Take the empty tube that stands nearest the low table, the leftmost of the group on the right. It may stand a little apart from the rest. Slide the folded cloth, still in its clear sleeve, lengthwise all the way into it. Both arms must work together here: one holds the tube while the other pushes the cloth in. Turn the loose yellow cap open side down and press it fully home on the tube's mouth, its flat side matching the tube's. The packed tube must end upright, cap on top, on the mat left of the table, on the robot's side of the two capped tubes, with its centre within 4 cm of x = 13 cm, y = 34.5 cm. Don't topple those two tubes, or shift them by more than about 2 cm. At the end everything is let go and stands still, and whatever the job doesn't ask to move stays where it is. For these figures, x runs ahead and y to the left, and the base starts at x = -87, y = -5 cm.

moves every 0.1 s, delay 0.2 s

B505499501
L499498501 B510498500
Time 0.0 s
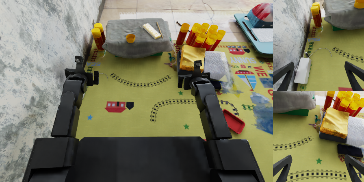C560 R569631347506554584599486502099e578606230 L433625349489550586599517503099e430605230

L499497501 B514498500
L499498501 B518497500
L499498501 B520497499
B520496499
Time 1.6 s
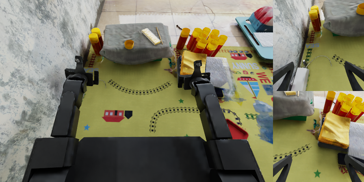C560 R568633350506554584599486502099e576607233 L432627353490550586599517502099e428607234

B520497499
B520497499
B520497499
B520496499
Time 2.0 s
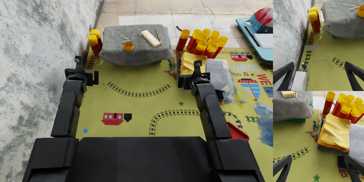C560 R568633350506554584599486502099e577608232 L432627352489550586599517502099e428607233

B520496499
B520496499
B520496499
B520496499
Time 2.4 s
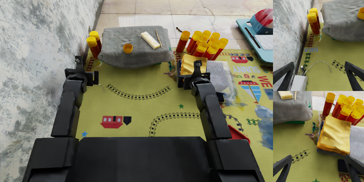C561 R568633351506554584599486502099e577608233 L432627352489550586599517503099e429607234

B520496499
B520497499
B520497499
B520497499
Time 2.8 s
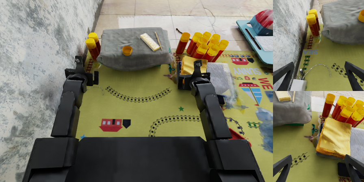C561 R567632350506554584599486502099e576607233 L431626352489550586599517502099e428606233

B520496499
B520496499
B520496499
B520496499
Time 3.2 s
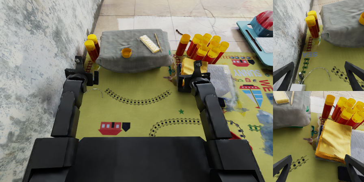C560 R566630355506554584599486501099e574604237 L430624358490550586599517502099e426603239

B520496499
B520496499
B520497499
B520497499
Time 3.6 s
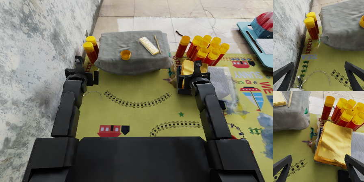C561 R570632351506554584599486502099e579607234 L434626352489550586599517503099e431606234

B520497499
B520496499
B520496499
B520496499
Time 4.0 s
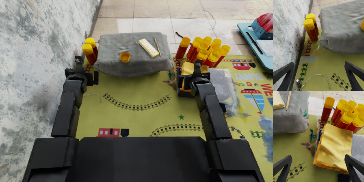C560 R570631352506554584599486502099e579605235 L434625354489550586599517503099e431604235

B520496499
B520496499
B520497499
B520497499
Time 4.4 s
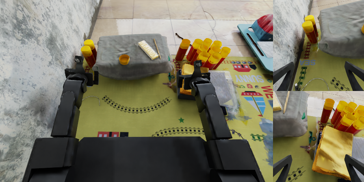C560 R573630352506554584599486502099e581604235 L437624355490550586599517502099e433604236

B520497499
B520496499
B520496499
B520496499
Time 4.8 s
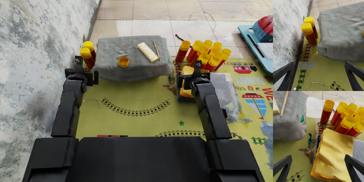C560 R569631352506554584599486502099e578606235 L433625354489550586599517502099e430605236

B520496499
B520496499
B520496499
B520496499
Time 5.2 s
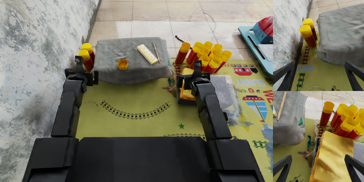C561 R571632350506554584599486502099e580606233 L435626351489550586599517503099e432606233

B520497499
B520497499
B520497499
B520496499
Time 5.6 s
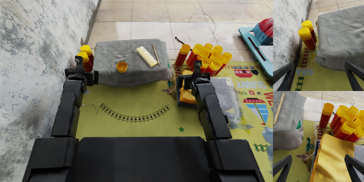C561 R572633348506554584599486502099e582608231 L436627350489550586599517503099e434607231

B520496499
B520496499
B520496499
B520496499
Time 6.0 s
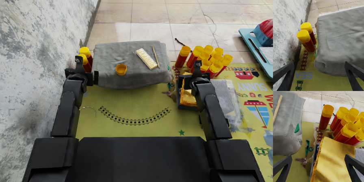C560 R570631350506554584599486502099e579606233 L435625352489550586599517502099e431605234

B520497499
B520497499
B520497499
B520496499
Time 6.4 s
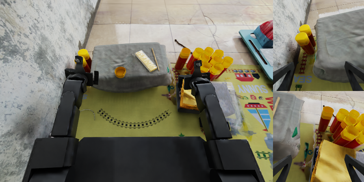C560 R570627350506554584599486502099e579601233 L434621352489550586599517503099e431601233

B520496499
B520496499
B520496499
B520496499
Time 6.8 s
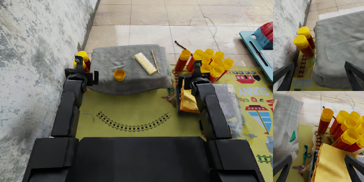C560 R568632351506554584599486501099e576606234 L432626354490550586599517502099e428605235

B520496499
B520497499
B520497499
B520497499
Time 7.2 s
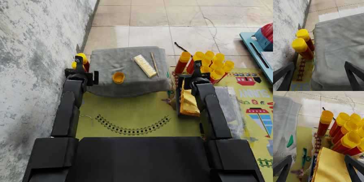C561 R569632349507554584599486501099e577607232 L433627353490550586599517502099e429606234

B520496499
B520496499
B520496499
B520496499
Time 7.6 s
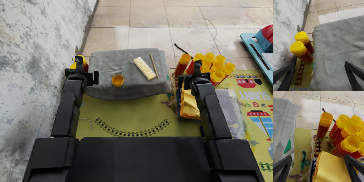C560 R568631352506554584599486501099e576606234 L432625355490550586599517502099e428605236

B520496499
B520496499
B520497499
B520497499
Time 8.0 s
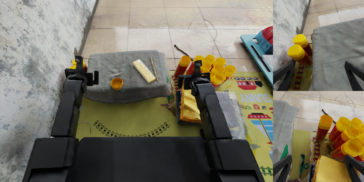C561 R573633349506554584599486502099e582608232 L437627351489550586599517503099e434607232

B520497499
B520496499
B520496499
B520496499
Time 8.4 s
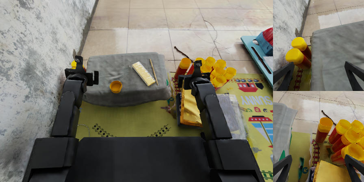C560 R573632350506554584599486501099e581607233 L437626353490550586599517502099e433606235

B520496498
B520496499
B520496499
B520497499
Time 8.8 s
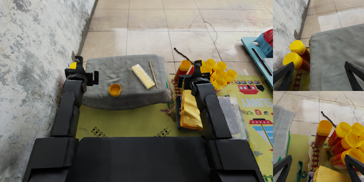C560 R569630349507554584599486501099e577605232 L433624353490550586599517501099e429604235

B520497499
B520497499
B520496499
B520496499
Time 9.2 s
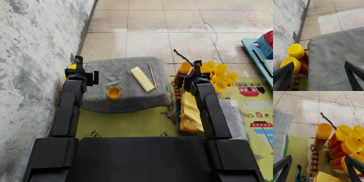C561 R570633350506554584599486502099e579607232 L434627351489550586599517503099e431607233

B520496499
B520496499
B520496499
B520497499
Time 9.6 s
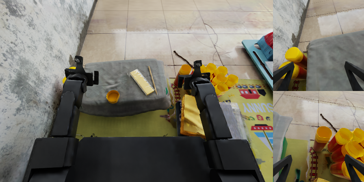C560 R570632353506554584599486502099e578607236 L434626355490550586599517502099e430606237

B515497499
B510498499
B505498499
hold
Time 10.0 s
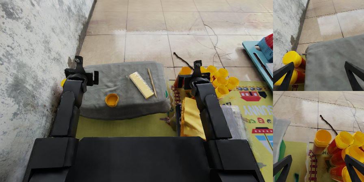C561 R569632349506554584599486502099e577607231 L433626352490550586599517502099e429606232

hold
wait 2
R501500503498500501500
R502502505497501501500
R503505512494502502500
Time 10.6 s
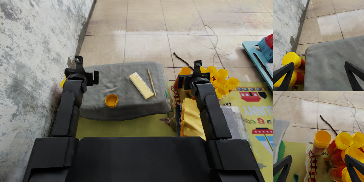C561 R569633348506555583599486502099e577607232 L433626351490550586599517502099e429606232

R505503520492503503500
R507503529490505505490
R508507531488505506490
R503505521493503505495
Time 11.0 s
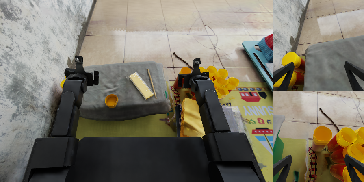C561 R571637353507566574599490499094e577605239 L433626351490550586599517502099e429606232

R502505517493503504494
R501509515490503505494
R501510517491503505500
R500499517496502503500
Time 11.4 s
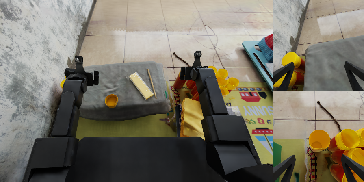C561 R574641359507577564600494496082e577603250 L433626351490550586599517502099e429606232

R498501512496502503500
R498505509495502503500
R497503510496502503500
R497499512498501503500
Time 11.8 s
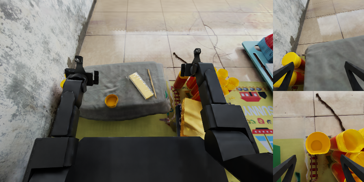C561 R575643364507581558600496493082e577600258 L433626351490550586599517502099e429606232

R497499510498501503500
R498501509497501502495
R498500509497501502495
R497498508498501502500
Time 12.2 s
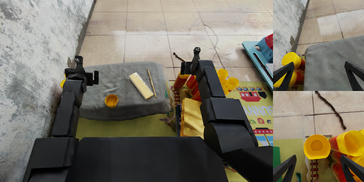C561 R576644366507584554600498491081e576598262 L433626351490550586599517502099e429606232

R496497505
R496497503
R496497503
R496497503
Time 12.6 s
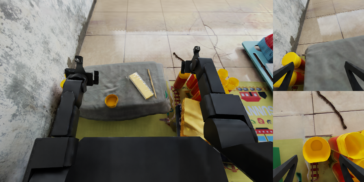C561 R576644368506585552600498491078e576597264 L433626351490550586599517502099e429606232

R496497503
R496497503
R497497502
R499498501
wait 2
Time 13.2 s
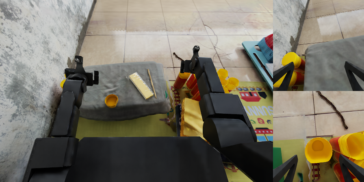C561 R575644368505585552600499491078e576597265 L433626351490550586599517502099e429606232

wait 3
R500500502
R500501503
R500506505
R501511505
R500516504
R500516502
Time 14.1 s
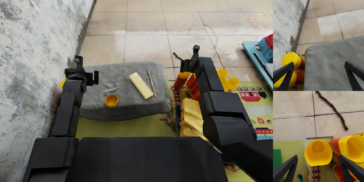C561 R576645370506584553600500490078e576596267 L433626351490550586599517502099e429606232

R500515500
R499510499
R499508499
R499508500
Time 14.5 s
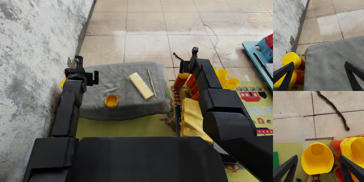C561 R577649371506585552599500490078e576594269 L433626351490550586599517502099e429606232

R499509500
R498508499
R498507499
R498506499
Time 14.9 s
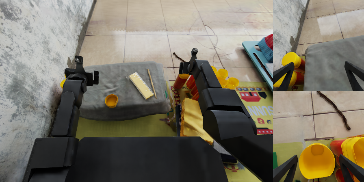C561 R577652372506585553599500489078e576594270 L433626351490550586599517502099e429606232

R499504500500499500463
R499502499500499500463
R500501499499499500477
R499501499499499499481
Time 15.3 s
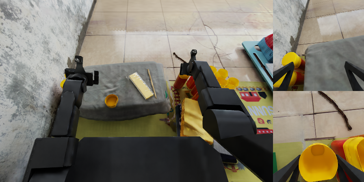C561 R576653372505585553599500490060e576593271 L433626351490550586599517502099e429606232

R500501500500500499481
R500501500500500499481
hold
hold
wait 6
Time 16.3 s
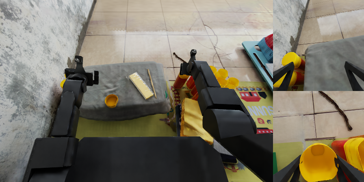C561 R576653372505585553600500490060e576593271 L433626351490550586599517502099e429606232

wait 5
R500497498 L502498500501501501500
R499494498 L506496499501503502500
R497479501501496500490 L513492499503507504500
R495466503502494500490 L518489500505510505500
R498458503504492500490 L518486498505511507500
R500456501504490500490 L516486498505511507500
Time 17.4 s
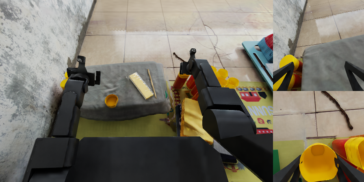C561 R574648372503586550600500494060e576594270 L438624351495547588598519495099e428606232

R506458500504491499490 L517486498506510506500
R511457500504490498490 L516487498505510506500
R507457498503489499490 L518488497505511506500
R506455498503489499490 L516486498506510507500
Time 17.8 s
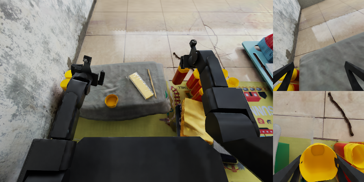C561 R570634371493586551599502511060e579594268 L445620351505541591595528483099e425605232

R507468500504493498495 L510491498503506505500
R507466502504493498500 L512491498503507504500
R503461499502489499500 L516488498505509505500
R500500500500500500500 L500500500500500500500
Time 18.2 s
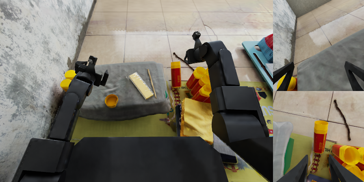C561 R568624369485586548597503525039e583593268 L451617351512537592590534474099e422604232

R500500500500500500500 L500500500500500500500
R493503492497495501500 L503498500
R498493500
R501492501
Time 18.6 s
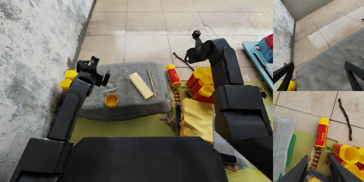C561 R568623368483587546596503529039e584592268 L452616351514535593589537473099e422603232

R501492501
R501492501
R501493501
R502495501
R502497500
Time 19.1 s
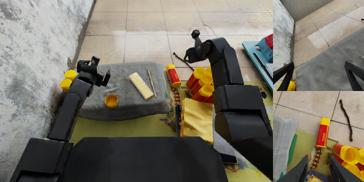C561 R567622368483587547595503530039e584592268 L452616351514535593589537472099e422603232

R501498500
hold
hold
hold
